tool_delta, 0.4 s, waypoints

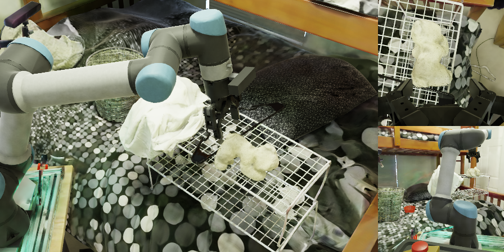R 100 652 741, 21 97 -13, -54 0 -84, 85. Camera 1168, 0 66 75, 100 0 0

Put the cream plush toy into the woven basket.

R514473602499501504500
